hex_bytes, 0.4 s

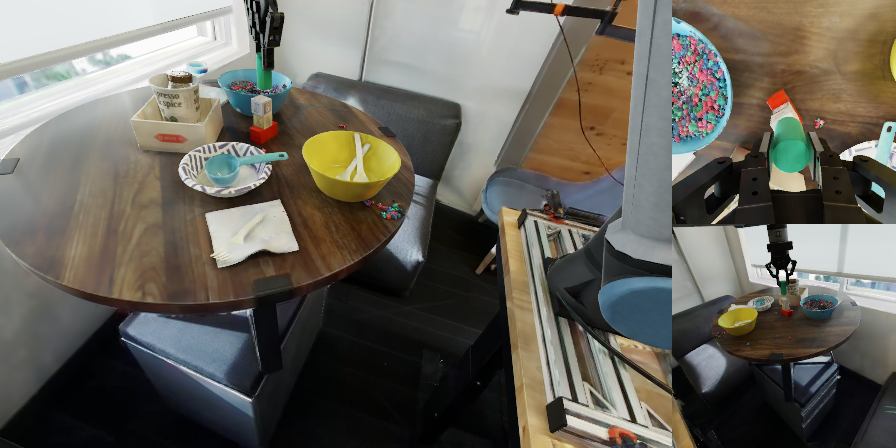R -114 188 663, 0 100 0, 50 0 -87, 27. Camera 357, 7 67 74, 99 -11 0

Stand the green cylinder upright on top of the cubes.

813800804800800800FFF
